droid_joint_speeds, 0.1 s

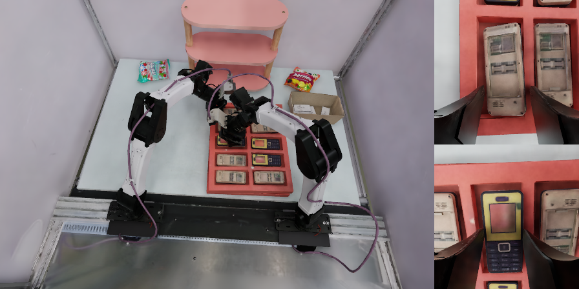R joints 36 109 80 -42 -26 -49, 298 -25 77, -1 52 -85, 100 1 -1, 49. L joints -24 133 110 -42 46 51, 434 6 76, -2 -78 -62, -100 -4 8, 57. Camera -199 10 946, 47 1 -88, 6 -100 2

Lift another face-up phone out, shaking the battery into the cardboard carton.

[0.00, -0.08, 0.39, -0.45, 0.00, -0.01, 0.94, 0.19, 0.00, 0.07, -0.22, 0.34, -0.26, 0.01]
